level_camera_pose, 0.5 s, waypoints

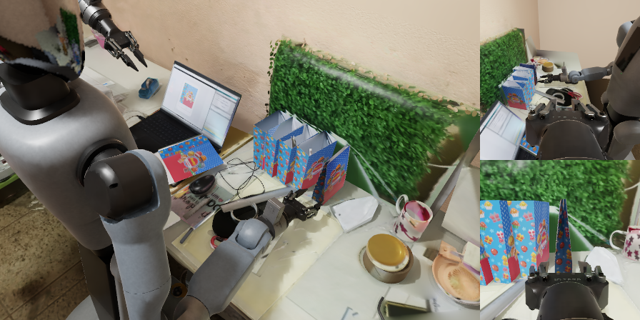R 236 896 707, 70 25 67, 69 0 -72, 63. L -296 551 922, 65 50 -57, -63 -6 -77, 32. Camera 957, 0 72 70, 100 0 0
R559724427570525567569500428063 L426638480565550443437494423032

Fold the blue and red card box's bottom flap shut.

R550717418570525567569500428063
